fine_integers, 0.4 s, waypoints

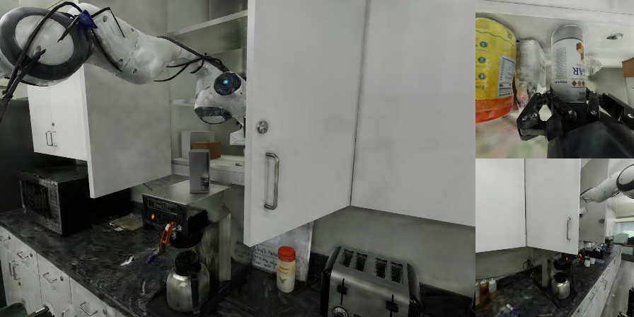R 868 -92 651, 88 20 -42, -22 97 0, 70. Camera 111 -585 688, 76 64 -14, 64 -76 1
86775,-9227,65118,-2234,19946,1486,7042

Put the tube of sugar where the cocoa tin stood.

86348,-9319,67226,-2304,19935,1510,2997
